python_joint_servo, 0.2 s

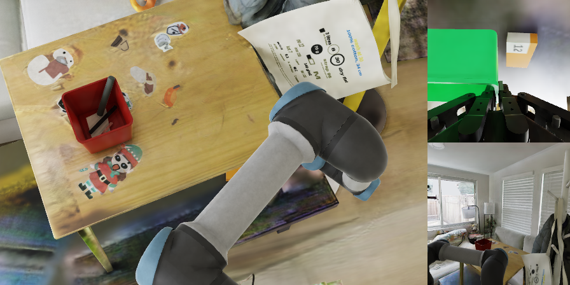R joints -234 1 72 -128 -48 35, 548 -243 111, 30 74 -60, -95 29 -12, 3. Camera -111 68 1744, 40 -10 -91, -25 -97 0
arm.servo_j([-4.085, 0.020, 1.252, -2.229, -0.831, 0.618])
arm.gripper.move(0.003)

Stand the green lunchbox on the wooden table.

arm.servo_j([-4.205, -0.088, 1.372, -2.214, -0.767, 0.673])
arm.gripper.move(0.000)
